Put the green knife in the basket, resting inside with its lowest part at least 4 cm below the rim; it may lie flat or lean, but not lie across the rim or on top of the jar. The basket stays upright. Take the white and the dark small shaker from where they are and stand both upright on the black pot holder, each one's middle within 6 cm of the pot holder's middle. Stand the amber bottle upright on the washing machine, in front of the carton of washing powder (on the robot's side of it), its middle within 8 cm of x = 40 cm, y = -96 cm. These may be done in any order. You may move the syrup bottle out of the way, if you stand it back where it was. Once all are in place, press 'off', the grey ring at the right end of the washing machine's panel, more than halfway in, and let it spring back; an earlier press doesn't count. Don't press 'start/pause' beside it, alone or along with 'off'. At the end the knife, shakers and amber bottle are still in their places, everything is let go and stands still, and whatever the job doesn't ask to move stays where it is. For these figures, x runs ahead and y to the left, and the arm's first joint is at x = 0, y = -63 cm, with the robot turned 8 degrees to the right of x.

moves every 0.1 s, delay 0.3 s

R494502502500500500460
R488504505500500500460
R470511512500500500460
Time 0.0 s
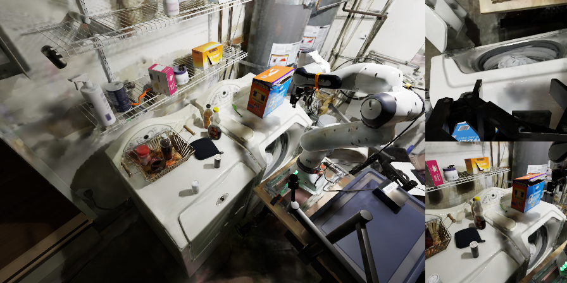C547 R641689503520598501417518447084e661603390

R454516518501501501467
R434523526502501502476
R421528532502502503485
R413530535504502505495
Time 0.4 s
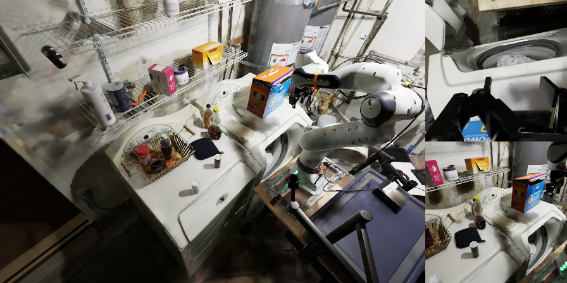C547 R636691505520598501417518447053e660602394

R409531536505502507500
R407529535508501509500
R406527533510501511500
R408527536512501514500
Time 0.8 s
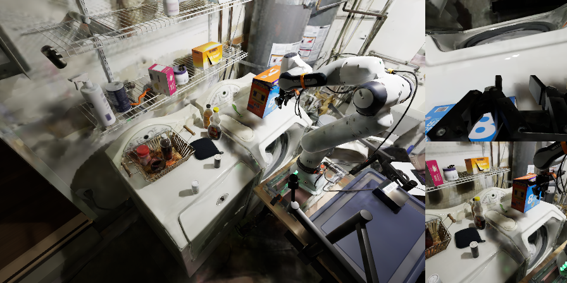C547 R613699513515599507416516448038e654597407

R410529540514501516500
R418534549517500520500
R424539556519500522500
R436545557520499522500
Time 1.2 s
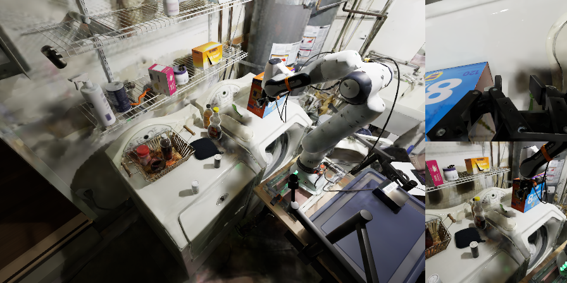C547 R585707523502598520415512449038e645595422

R451542552519500519500
R465538539514499516500
R474539533509500511500
R477543529505500507500
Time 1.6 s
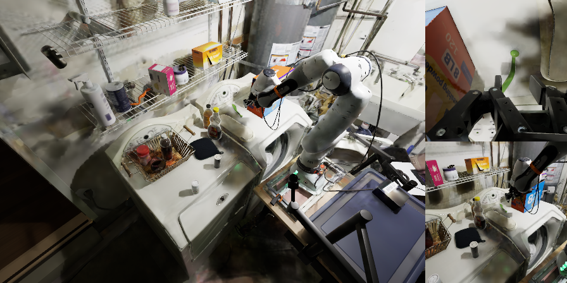C547 R565718538481589540414505449038e634597438

R479539522502500504500
R481533518
R485520513
R492510510
